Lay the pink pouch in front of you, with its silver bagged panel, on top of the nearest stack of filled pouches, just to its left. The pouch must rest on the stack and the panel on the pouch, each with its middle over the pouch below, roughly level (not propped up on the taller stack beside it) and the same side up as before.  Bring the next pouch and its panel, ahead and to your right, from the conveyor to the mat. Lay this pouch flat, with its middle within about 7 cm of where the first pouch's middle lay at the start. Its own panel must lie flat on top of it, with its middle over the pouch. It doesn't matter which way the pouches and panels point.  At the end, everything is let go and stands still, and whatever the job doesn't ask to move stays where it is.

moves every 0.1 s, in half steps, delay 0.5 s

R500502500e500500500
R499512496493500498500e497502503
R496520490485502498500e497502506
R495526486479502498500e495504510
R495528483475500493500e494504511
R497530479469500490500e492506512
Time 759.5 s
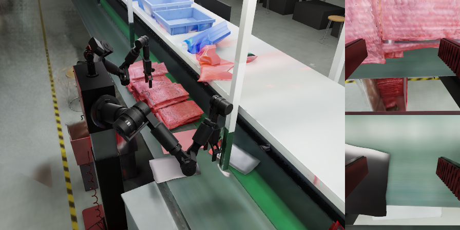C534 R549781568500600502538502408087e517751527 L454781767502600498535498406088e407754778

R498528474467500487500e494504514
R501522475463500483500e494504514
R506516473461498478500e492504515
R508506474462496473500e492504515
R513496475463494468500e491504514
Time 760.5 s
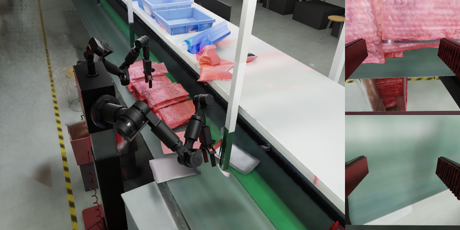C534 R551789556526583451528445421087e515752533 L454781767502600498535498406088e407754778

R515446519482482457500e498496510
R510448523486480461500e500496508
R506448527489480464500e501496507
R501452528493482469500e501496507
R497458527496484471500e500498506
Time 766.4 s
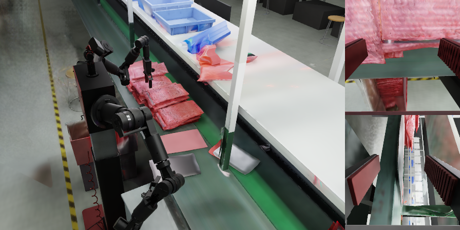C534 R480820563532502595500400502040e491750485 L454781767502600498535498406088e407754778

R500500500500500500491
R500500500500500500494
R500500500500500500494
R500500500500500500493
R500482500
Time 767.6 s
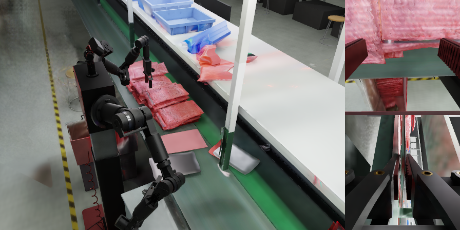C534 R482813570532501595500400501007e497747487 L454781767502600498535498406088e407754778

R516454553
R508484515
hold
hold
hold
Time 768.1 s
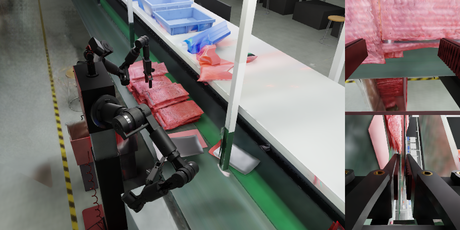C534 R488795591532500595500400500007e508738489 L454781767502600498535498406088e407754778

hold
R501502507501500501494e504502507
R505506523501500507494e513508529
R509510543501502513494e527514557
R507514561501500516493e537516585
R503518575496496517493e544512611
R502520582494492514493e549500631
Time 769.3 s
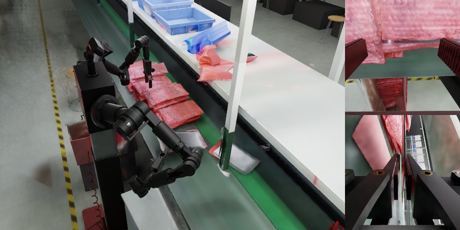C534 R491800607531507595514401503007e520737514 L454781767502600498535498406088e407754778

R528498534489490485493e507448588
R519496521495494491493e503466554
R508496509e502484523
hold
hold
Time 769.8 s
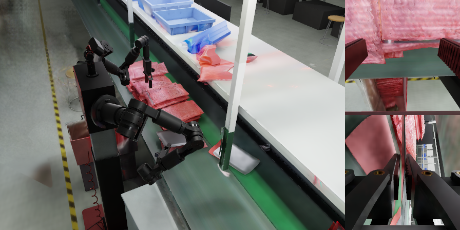C534 R496804622521520596508402519007e528729546 L454781767502600498535498406088e407754778

hold
hold
R500512503490500501514
R501526504481500503512
R501522507484500503511
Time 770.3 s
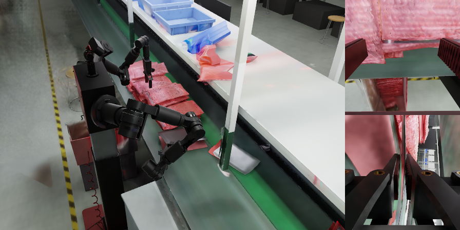C534 R498803624520521596505402520007e528723555 L454781767502600498535498406088e407754778

R502522509481500503524
R502524511477500505522
R503522516477500505516
R504516513477500505514
R504512510476500506511
R499504496484500503508e496456531
R497498481e495492515
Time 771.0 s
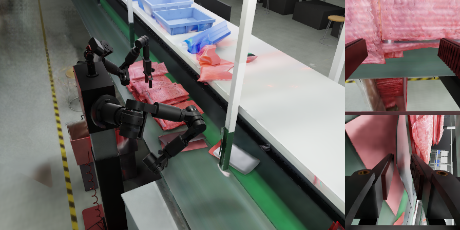C534 R497810626518539590508408539037e530713560 L454781767502600498535498406088e407754778

R493502471
R494502470
R492502470
R494500470
R494500470
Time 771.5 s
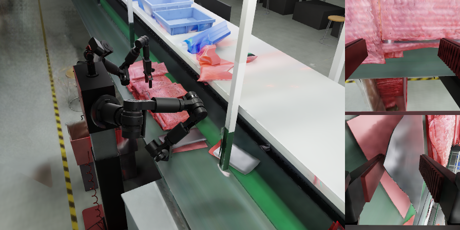C534 R498812626518551584510414550048e530704565 L454781767502600498535498406088e407754778

R494502473e497516503
R530472468510500499513e506500486
R563440462521500497513
R583430452523500493522
R582430453523500493515
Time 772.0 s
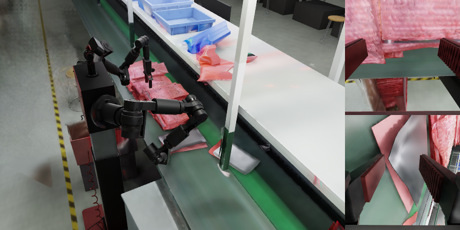C534 R496812618518551584510414550048e531706561 L454781767502600498535498406088e407754778

R582428453523500493522
R583428452524500494515
R551460470513500496510
R516492488
hold
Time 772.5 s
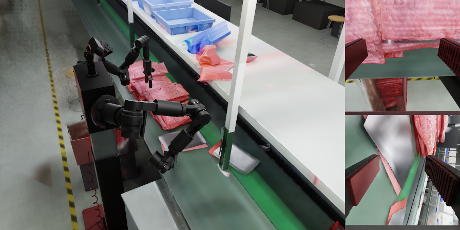C534 R510798609519536591508407535070e534704555 L454781767502600498535498406088e407754778

hold
hold
R505502506501502499500e499504501
R520504525504506499500e497508506
R540508550508510500500e495512512
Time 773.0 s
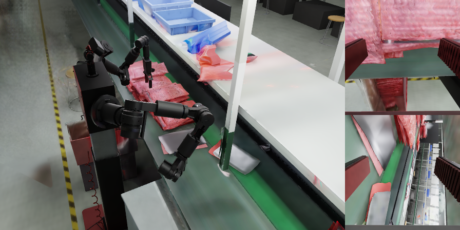C534 R521789603520525595505403525083e536701548 L454781767502600498535498406088e407754778

R560508575514516504500e492518521
R577504597520524504500e489524529
R592498614524532505500e486530535
R603492623528538513500e482530540
R611484626532544520500e478532544
R614478620537550526500e475532550
R611480608541554533500e469536555
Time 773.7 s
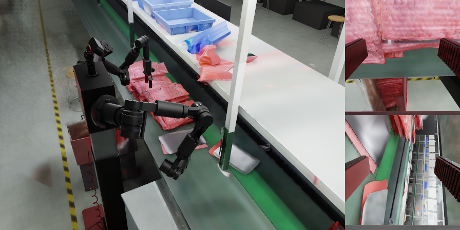C534 R536790620534515593510401512083e534705552 L454781767502600498535498406088e407754778

R602490591543556542500e465534556
R586506574546558550500e462530556
R564522558547558558500e460528557
R536542543546556563500e459524553
R509558537546556566500e456522553
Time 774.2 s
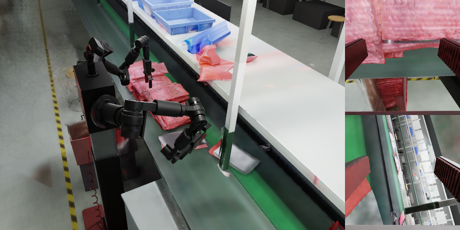C534 R562787647566501575528407477083e529712562 L454781767502600498535498406088e407754778

R480570534543552566500e455520552
R454576533541548563500e457516547
R439574534537544558500e460514542
R430566533531538553500e464510535
R432554529526530544500e472506528
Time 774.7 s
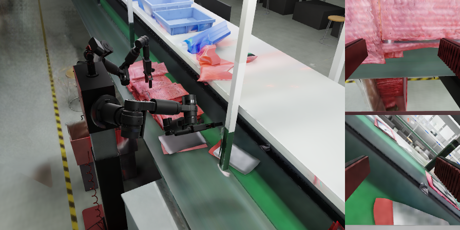C534 R577795660591521536542448425083e519719576 L454781767502600498535498406088e407754778

R444538524518522532500e481504520
R465522515510512520500e487502512
R487508506504504507500e496500504
hold
hold
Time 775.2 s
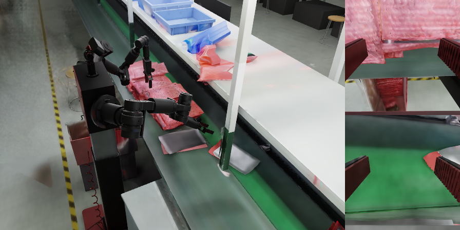C534 R562813668581557516524494403083e510722586 L454781767502600498535498406088e407754778

hold
hold
R499502501
R500502500
R500504500
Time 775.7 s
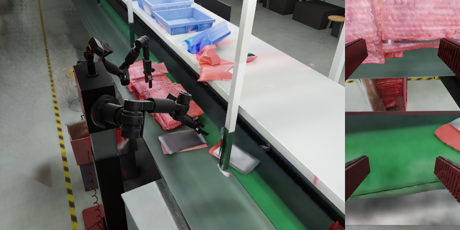C534 R558816670577563515519500402083e508723588 L454781767502600498535498406088e407754778

R500506500
R500506500
R500506500
R500506500
R499506499
R499506499
R500506500
R499506501
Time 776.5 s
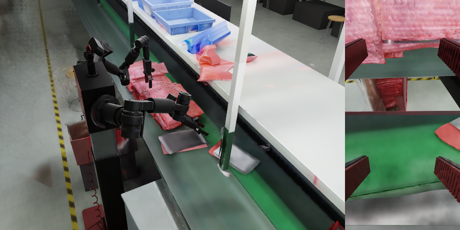C534 R558816670577562515519500402083e508723588 L454781767502600498535498406088e407754778

R500506500
R500504500
R500504500
R499506501
R500506500
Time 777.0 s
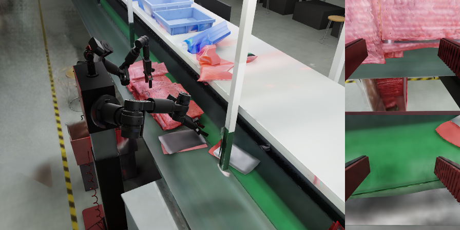C534 R558818670577562515519500402083e507724588 L454781767502600498535498406088e407754778

R500506500
R500506500
R499506501
R500506500
R500506500
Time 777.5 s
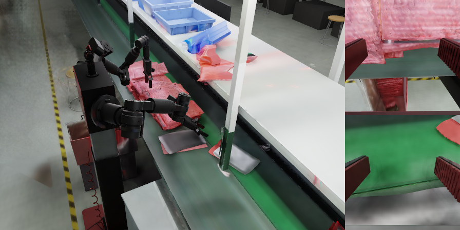C534 R558819670577562515519500402083e507724588 L454781767502600498535498406088e407754778

R500506500
R499506501
R500506500
R500506500
R500506500
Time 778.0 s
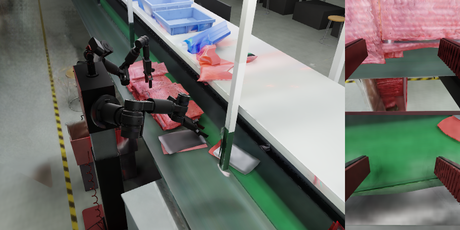C534 R558820670577562515519500402083e506725588 L454781767502600498535498406088e407754778

R500504500
R500506500
R500506500
R499506499
R499506501
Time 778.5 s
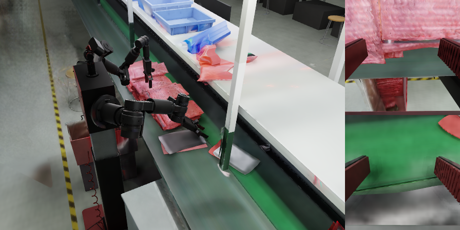C534 R558821670577562515519500402083e505726589 L454781767502600498535498406088e407754778

R500500500
R500500500
hold
hold
R489504494
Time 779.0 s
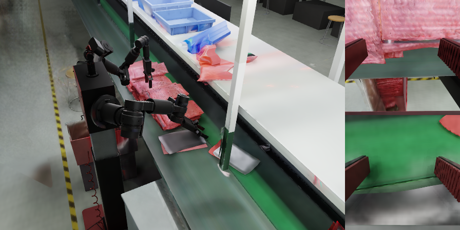C534 R558822671577562515519500402084e505726589 L454781767502600498535498406088e407754778

R478506490
R472508487
R478508490
R478506490
R472504487
R471504486
R468506486
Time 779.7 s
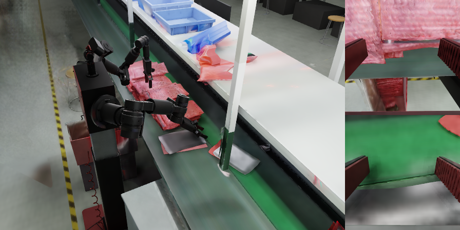C534 R556822669578561515519499402084e505727588 L454781767502600498535498406088e407754778

R468506486
R469506487
R469506487
R468506486
R478506490
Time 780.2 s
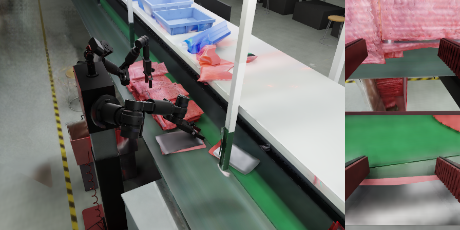C534 R551822666578561515519499402084e506727587 L454781767502600498535498406088e407754778

R478508490
R472506487
R468508486
R468506486
R467506487
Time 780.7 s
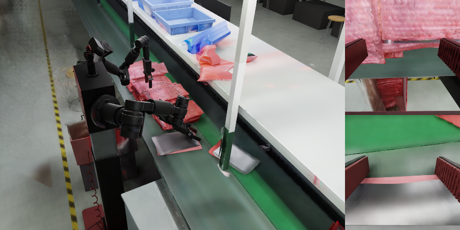C534 R545822664578561515519499402084e506728587 L454781767502600498535498406088e407754778

R467506487e495516494
R467508487e493518493
R467508484
R478506490
R478506490
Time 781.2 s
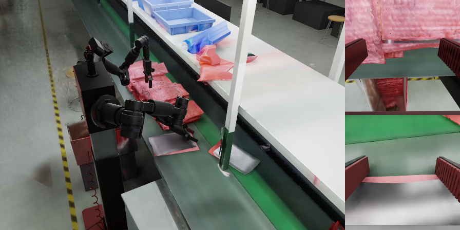C534 R538822660578561515519499402084e505730586 L454781767502600498535498406088e407754778

R472506487
R468508486
R465508486
R465506486
R465508486
